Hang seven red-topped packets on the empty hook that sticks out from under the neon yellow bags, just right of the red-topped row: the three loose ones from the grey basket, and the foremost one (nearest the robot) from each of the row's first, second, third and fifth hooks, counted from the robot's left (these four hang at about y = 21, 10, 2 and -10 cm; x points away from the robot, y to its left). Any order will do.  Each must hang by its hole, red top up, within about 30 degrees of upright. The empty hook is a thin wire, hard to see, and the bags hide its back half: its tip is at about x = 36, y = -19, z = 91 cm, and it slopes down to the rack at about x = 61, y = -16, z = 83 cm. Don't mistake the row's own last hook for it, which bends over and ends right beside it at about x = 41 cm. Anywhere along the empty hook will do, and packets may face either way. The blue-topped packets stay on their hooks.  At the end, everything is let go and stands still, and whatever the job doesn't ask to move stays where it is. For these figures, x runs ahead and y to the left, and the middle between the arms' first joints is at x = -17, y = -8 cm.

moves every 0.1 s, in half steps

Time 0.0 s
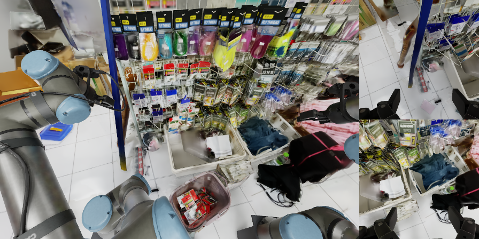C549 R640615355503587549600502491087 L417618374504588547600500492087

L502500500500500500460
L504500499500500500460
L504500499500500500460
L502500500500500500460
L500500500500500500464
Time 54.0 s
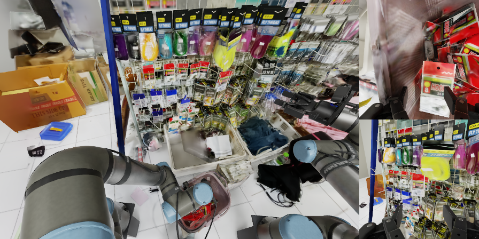C549 R602593369432512572573500569072 L517726307490598519544521413064

L507490488490500494500
L506492490490500494500
L504494491491500496500
L504494491493500496500
L504494491493500496500
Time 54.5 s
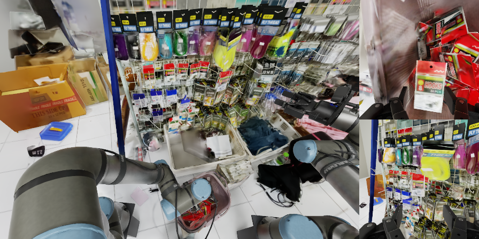C549 R602593369432512572573500569072 L519724304494599512544513411064

L503494495495500497500
L504484491486500493500
L505472488476500487500
L506474492481500488500
L501488496492500494500
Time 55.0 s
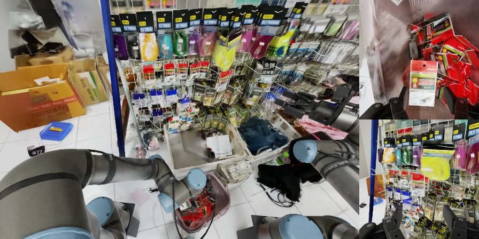C549 R602593369432512572573500569072 L520721302501600500545500411064

hold
hold
hold
hold
L503526505499504504500
L509574510499512511500
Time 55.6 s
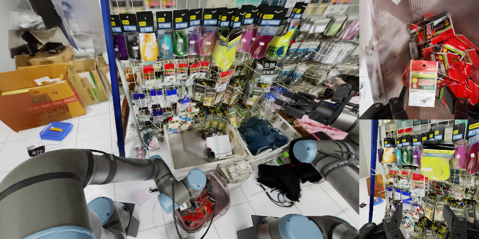C549 R602593369432512572573500569072 L520723303499600500544500410064

L509596510499516513500
L505562505500510508500
L502520501
hold
hold
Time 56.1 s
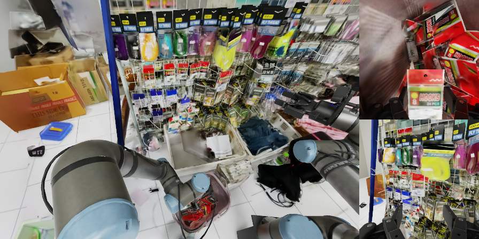C549 R602593369432512572573500569072 L521733303495600500539502408064

hold
L500500502500502500485
L500500502500502500485
L500500500500500500487
L500500500500500500491
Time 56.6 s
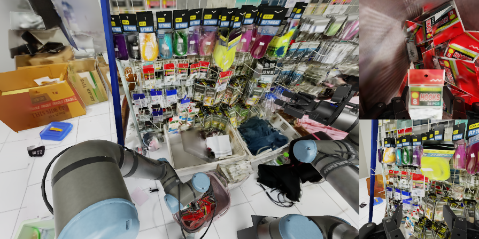C549 R602593369432512572573500569072 L521733304495600500538502408059

L500500500500500500491
L500500500500500500491
hold
hold
L500488500
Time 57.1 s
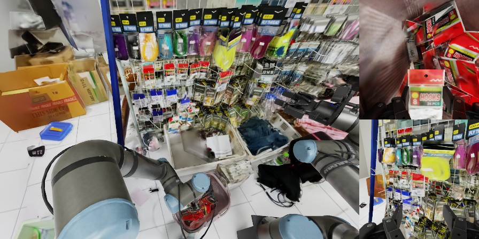C549 R602593369432512572573500569072 L521733303495600500539502408059

L500476500
L503448505
L506428509
L511402518503498497490
L512392524505494495490
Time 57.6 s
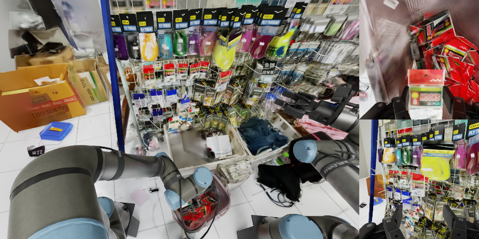C549 R602593369432512572573500569072 L522719305495600501539502408059

L519386534512486491490
L522386540517478487490
L526388545521474486490
L526390547521474486490
L528394553521476486490
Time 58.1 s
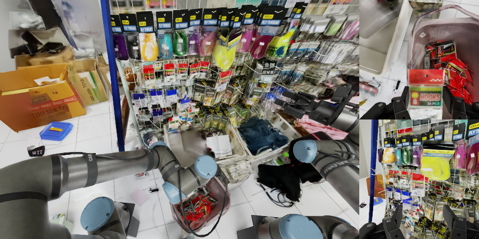C549 R602593369432512572573500569072 L526696314502599513553509416059

L528396555521476486490
L531396558519476485490
L532398560519474485490
L533400564519474485490
L531402564521474486490
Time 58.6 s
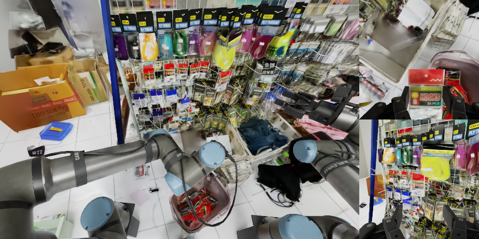C549 R602593369432512572573500569072 L534671329510595531571515431059

L531402566521476486490
L532404568521476486490
L534406570519476487490
L534408570519474487490
L533410572519474487490
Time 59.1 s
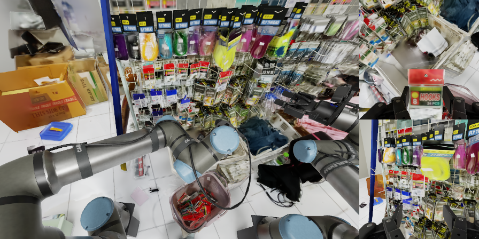C549 R602593369432512572573500569072 L542649345511587548585517449059

L533410572519474487490
L531410573519476487490
L531410575521476486490
L529410575521476484490
L530410577521474484490
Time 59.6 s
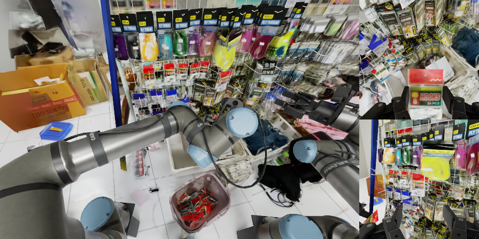C549 R602593369432512572573500569072 L549628362510577564594514469059

L527410576519474485490
L528410577519474487490
L526410576519476487490
L524410577519476487490
L517410576519476487490
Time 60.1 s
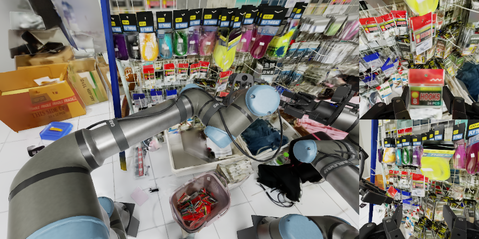C549 R602593369432512572573500569072 L555608379504565576599506490059

L515408577519474487490
L509422562516480490490
L507434550512486491490
L502460531505494497490
L502472522
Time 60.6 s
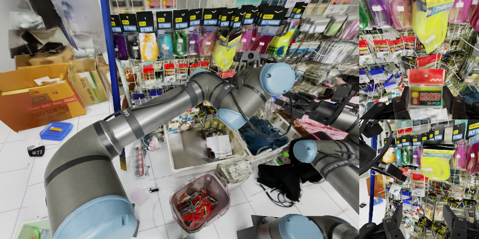C549 R602593369432512572573500569072 L557593391498557582600500502059

L500488508
L499494504
hold
hold
L503516520
L508548556
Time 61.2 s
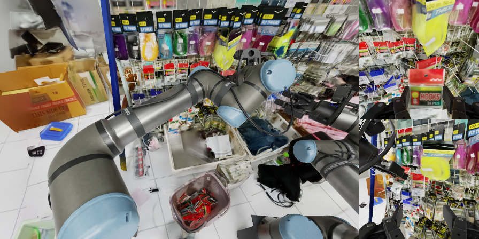C549 R602593369432512572573500569072 L557593394498557582600500503059

L510562570
L506544546
L501514512
hold
hold
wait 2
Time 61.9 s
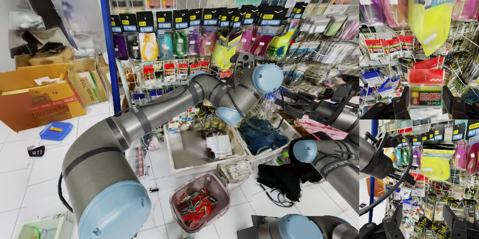C549 R602593369432512572573500569072 L558599401498557582600500503059

L500500498500500500514
L501498496500500500505
L501498496500500500505
L500496498500500500495
L500496500
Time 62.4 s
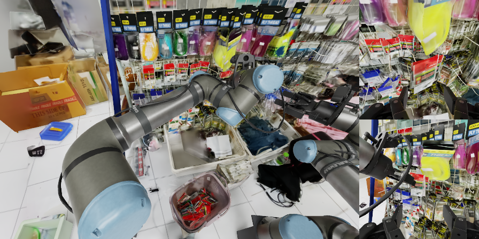C549 R602593369432512572573500569072 L558600401498557582600500503064

L500496500
L500496500
hold
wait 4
L500488484
L500478467
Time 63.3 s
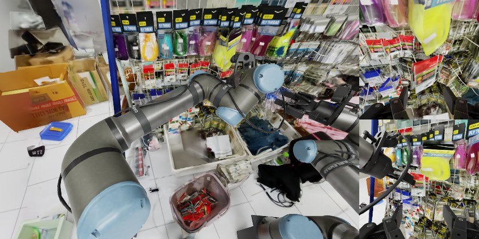C549 R602593369432512572573500569072 L558598399498557582600500503064

L503456437
L503446421
L504436410
L502438411
L502460444
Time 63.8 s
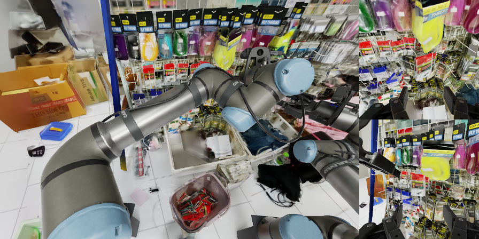C549 R602593369432512572573500569072 L559586382498557582600500503064

L502484475
hold
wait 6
L487500507
L452492523496496501500
L395484543492490502500
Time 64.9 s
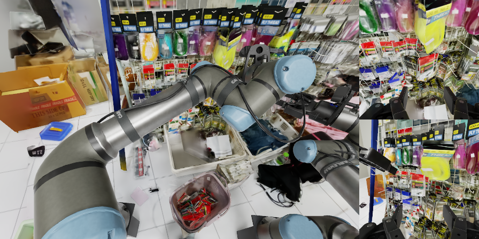C549 R602593369432512572573500569072 L554584383496558581600501504064

L337472556488484503500
L287470556486480502500
L251468543484476500500
L224474519481474499500
L214482486481472499500
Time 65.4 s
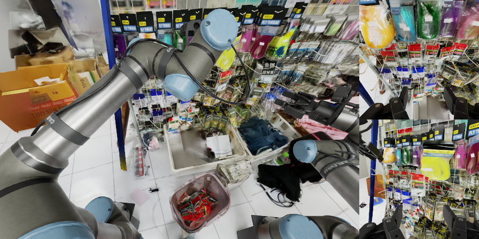C549 R602593369432512572573500569072 L502578392483568572598503521064

L217494450481470497500
L235506417482468492500
L263518389483470490500
L300530371487472489500
L341540361489472488500
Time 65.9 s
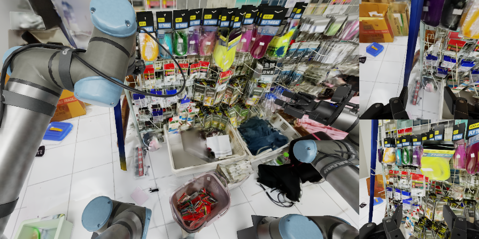C549 R602593369432512572573500569072 L447581370472578557590501544064

L380546361491474488500
L414550373493476487500
L443550391495480489500
L465544412496482491500
L481536435497488495500
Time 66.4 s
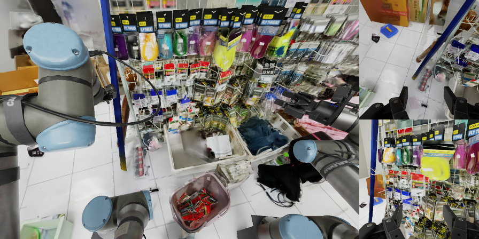C549 R602593369432512572573500569072 L431591345470583548581496558064

L490524461499492496500
L496512483
L499504496
hold
hold
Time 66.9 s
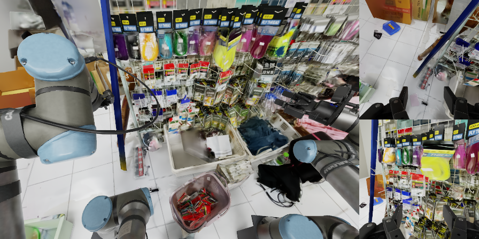C549 R602593369432512572573500569072 L430593342470583547580495560064

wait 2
R497500503
R490506511
R481512523498502500500
R472520536496504499500
R460528547494506500500
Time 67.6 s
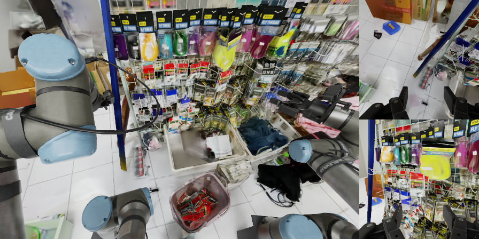C549 R599595373433514573574501567072 L430593342470583547580495560064

R448534555493506498500
R437540559493508498500
R425544560493508498500
R414546559493510498500
R402548554493510498500
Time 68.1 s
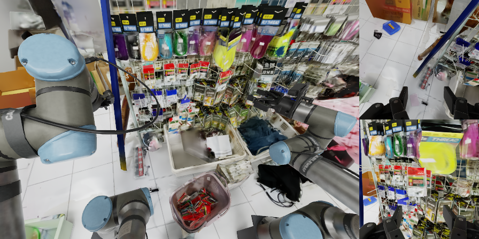C549 R582604387438519577578503562072 L430593342470583547580495560064

R394548546495512497500
R388548537497512497500
R383548526497512497500
R377546513497512497500
R377542496500512498500
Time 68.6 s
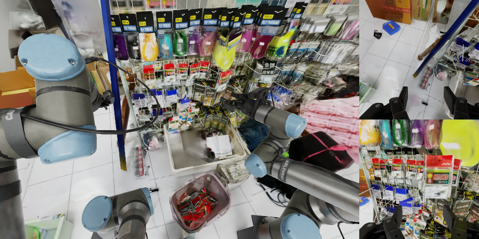C549 R556614393447522582584502554072 L430593342470583547580495560064

R378538484502512500500
R383534472504512499500
R391532460504512499500
R398526450504510501500
R409524443505510503500
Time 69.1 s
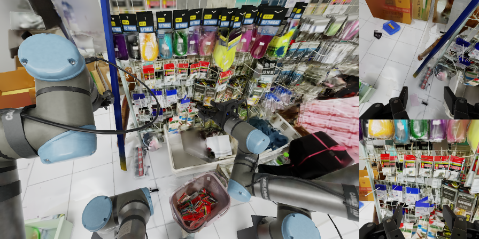C549 R531621385454519587589501546072 L430593342470583547580495560064

R419518440507510502500
R430516437506508500500
R441512439507506502500
R453510446505506503500
R465508453505506503500
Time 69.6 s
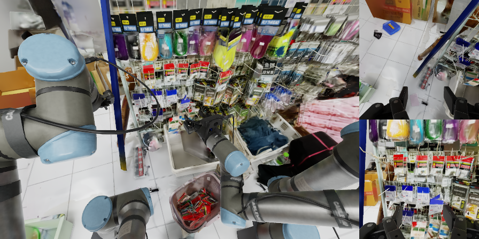C549 R517624372459514590591500541072 L430593342470583547580495560064

R475504465
R484502477
R494502491
hold
hold
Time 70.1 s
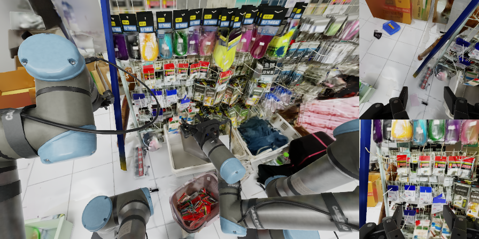C549 R514624368460513591592500540072 L430593342470583547580495560064

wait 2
R495498505
R480492519502504501500
R461482541502506501500
R445476566502510501500
R432474590502512501500
R425478612505514503500
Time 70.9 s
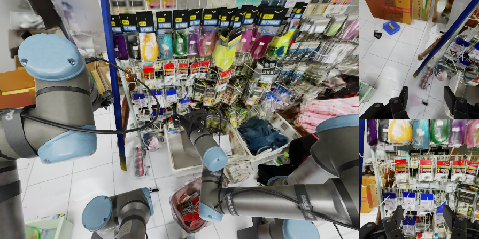C549 R503620381466511593594501534072 L430593342470583547580495560064

R426482630507516502500
R434490645507516502500
R444498654506518500500
R458508659506516500500
R471516654506516500500
